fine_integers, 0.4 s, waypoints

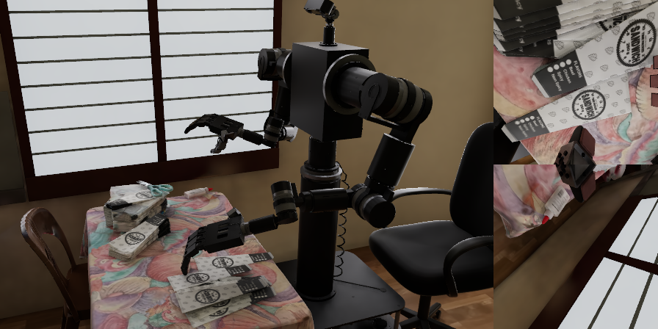R 353 -473 239, 93 1 -38, 1 -100 0, 117, tips -37 84 167, 68 210 227, 65 238 202, 65 257 170. L 503 217 70, -3 -96 -29, -69 -19 70, 117, tips -33 -92 163, 55 -217 211, 50 -244 186, 49 -260 152. Camera 947 1677 957, -32 -88 -34, -94 34 0
35257,-47258,23864,-26011,-40,-17500,11700,-3712,8439,16734,6788,21012,22670,6521,23818,20220,6518,25748,16992,50317,21691,6979,17553,-7228,4987,11731,-3298,-9204,16314,5462,-21727,21108,4957,-24364,18568,4910,-26044,15222

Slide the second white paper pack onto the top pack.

35256,-47258,23862,-26012,-41,-17499,11700,-3726,8453,16694,6781,21011,22669,6485,23810,20216,6478,25739,16988,50284,21254,6897,17538,-7224,4981,11705,-3282,-9217,16311,5436,-21719,21104,4941,-24358,18566,4898,-26045,15224
